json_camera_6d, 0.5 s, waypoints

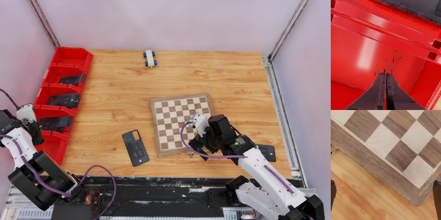R 167 130 954, -34 -3 94, 66 -72 21, 92. L -507 123 958, -14 1 99, 96 -25 14, 1. Camera 992, 1 -49 -87
{"right": {"position": [0.167, 0.130, 0.954], "rotation": [-0.673, -0.691, -0.264, 0.658, -0.722, 0.213], "gripper": 0.092}, "left": {"position": [-0.507, 0.123, 0.958], "rotation": [-0.252, -0.968, -0.023, 0.957, -0.252, 0.143], "gripper": 0.001}}

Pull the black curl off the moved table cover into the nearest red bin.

{"right": {"position": [0.232, 0.139, 0.955], "rotation": [-0.817, -0.541, -0.201, 0.489, -0.834, 0.256], "gripper": 0.092}, "left": {"position": [-0.516, 0.133, 0.978], "rotation": [-0.248, -0.968, -0.030, 0.957, -0.249, 0.147], "gripper": 0.000}}
